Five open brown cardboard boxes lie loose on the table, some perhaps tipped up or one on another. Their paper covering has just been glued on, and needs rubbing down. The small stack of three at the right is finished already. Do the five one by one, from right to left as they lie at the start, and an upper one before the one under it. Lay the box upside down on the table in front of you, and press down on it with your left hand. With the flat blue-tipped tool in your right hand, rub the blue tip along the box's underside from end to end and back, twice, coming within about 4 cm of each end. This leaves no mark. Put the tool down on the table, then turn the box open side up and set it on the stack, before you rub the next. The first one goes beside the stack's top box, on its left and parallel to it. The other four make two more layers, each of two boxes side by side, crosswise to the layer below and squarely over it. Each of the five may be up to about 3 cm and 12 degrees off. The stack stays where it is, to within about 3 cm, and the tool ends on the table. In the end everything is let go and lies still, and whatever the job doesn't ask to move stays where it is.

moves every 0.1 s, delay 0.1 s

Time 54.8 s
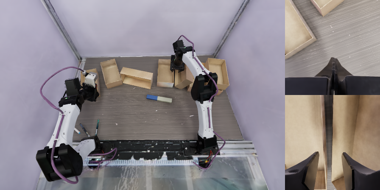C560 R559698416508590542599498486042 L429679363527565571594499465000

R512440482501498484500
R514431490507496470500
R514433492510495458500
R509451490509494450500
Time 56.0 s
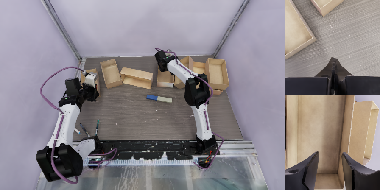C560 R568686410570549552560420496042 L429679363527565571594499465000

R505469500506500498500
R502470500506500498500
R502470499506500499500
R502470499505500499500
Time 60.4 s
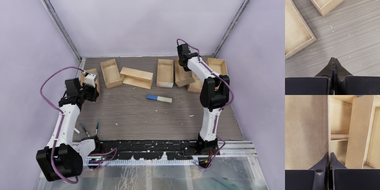C560 R588683409550568554584446490003 L429679363527565571594499465000

R526492501516499549499
R519500503514498541499
R512503504513498533499
R501499506512498521499
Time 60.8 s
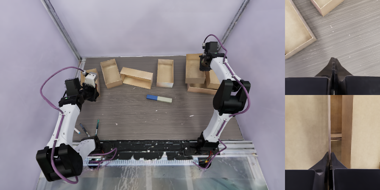C560 R604685405526579556596484479003 L429679363527565571594499465000

R493494508511498513499
R489486510511497507499
R490481512511497505499
R492479512511498504499
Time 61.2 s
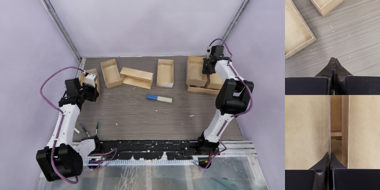C560 R606690403517581556597495478003 L429679363527565571594499465000

R493479511511498503499
R494479510510499503499
R494479509510499503499
R495480508509499502499
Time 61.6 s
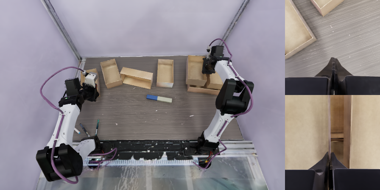C560 R605689404516580558598497479003 L429679363527565571594499465000

R496483507507499502499
R498490505504500501499
R499499502
R500504500
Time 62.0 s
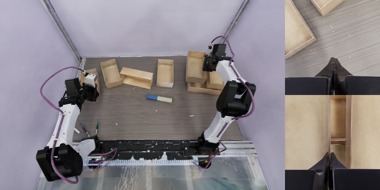C560 R604683406514575565598500479003 L429679363527565571594499465000

R500504500
R500504500
R501504500
R501504500
R500504500
R500504500
R500504500
R500504500
R503507501499499499499
R505511502500499498499
R509519500499499497499
R513525498498499496499
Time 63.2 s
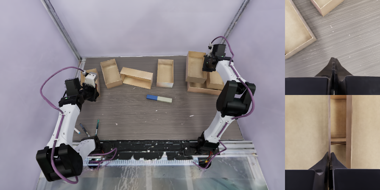C560 R604684407514575565598500479003 L429679363528565571594499465000

R512528496497499496499
R511527495496499497499
R507518496497500499499
R504508496
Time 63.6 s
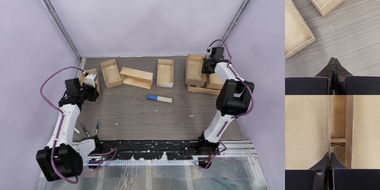C560 R605690406514577563598499480003 L429679363528565571594499465000

R502504495498500500514
R502504492497500500508
R501492486496500500506
R500480481494501500500
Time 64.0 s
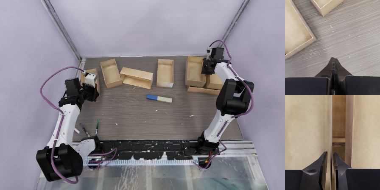C560 R605691406514577562598499480011 L429679363528565571594499465000

R498460476494502500500
R496438476497504500500
R482439482498505499500
R467449486497506499500
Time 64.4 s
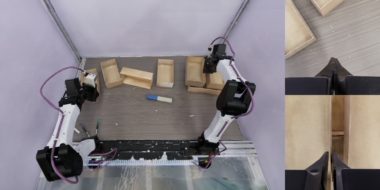C560 R605683403514580559598499478009 L429679363528565571594499465000

R440475494494504500500
R422497498490502501500
R419517503488500502507
R422531509486498502507
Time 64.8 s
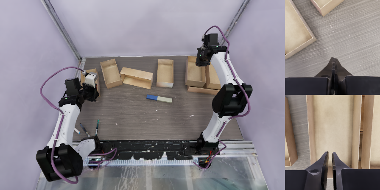C560 R584670406512578561598500480009 L429679363528565571594499465000

R435545512484498501512
R443548515484499500507
R459550514487499499513
R471550512489500499509
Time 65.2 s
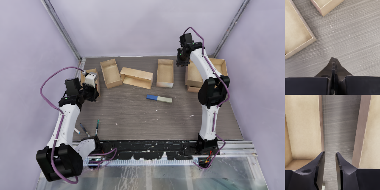C560 R560681415505584554599503486022 L429679363528565571594499465000

R488541502491501498519
R499527500494501498514
R503513496496501498510
R504505496497501498500
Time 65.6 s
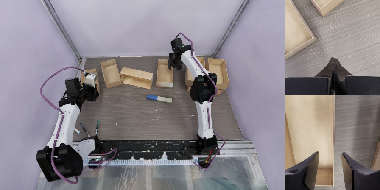C560 R554693418505588547599502487042 L429679363528565571594499465000

R504504496498501498500
R504504496498501498500
R504505496497501498500
R504505496497501498500
R504504496497500498500
R504504496498500498500
R503503497
